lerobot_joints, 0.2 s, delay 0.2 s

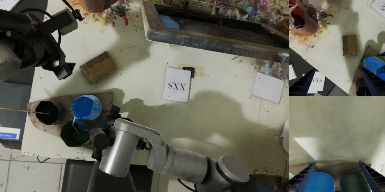R joints -39 -16 65 -103 -32 88 92, 213 47 15, 2 10 -99, -98 22 0, 103. L joints -38 45 -15 -106 59 92 100, 428 183 186, 27 -31 -91, -76 -65 0, 101. Camera 292 41 873, 6 -13 -99, 14 -98 14
{"right_j1.pos": -39.5, "right_j2.pos": -16.3, "right_j3.pos": 64.8, "right_j4.pos": -103.1, "right_j5.pos": -31.5, "right_j6.pos": 88.0, "right_j7.pos": 92.1, "right_grip.pos": 100, "left_j1.pos": -37.6, "left_j2.pos": 45.4, "left_j3.pos": -14.8, "left_j4.pos": -106.2, "left_j5.pos": 58.8, "left_j6.pos": 92.4, "left_j7.pos": 100.5, "left_grip.pos": 98}

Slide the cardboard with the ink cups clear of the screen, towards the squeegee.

{"right_j1.pos": -40.1, "right_j2.pos": -18.9, "right_j3.pos": 64.7, "right_j4.pos": -107.8, "right_j5.pos": -33.0, "right_j6.pos": 90.0, "right_j7.pos": 93.5, "right_grip.pos": 100, "left_j1.pos": -37.6, "left_j2.pos": 45.4, "left_j3.pos": -14.8, "left_j4.pos": -106.2, "left_j5.pos": 58.8, "left_j6.pos": 92.4, "left_j7.pos": 100.5, "left_grip.pos": 99}
